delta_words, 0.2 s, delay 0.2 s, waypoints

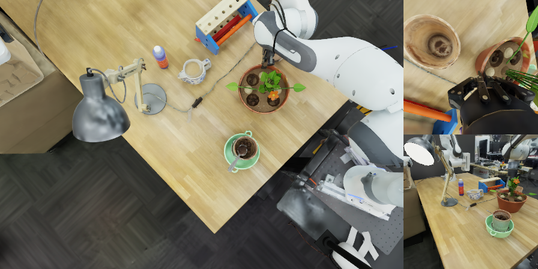R 262 945 379, 0 94 -34, 0 -34 -94, 7. Camera 1051, 0 100 9, 100 0 0

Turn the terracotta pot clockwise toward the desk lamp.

R right 22 up 16 near 12 cw 15 close 7
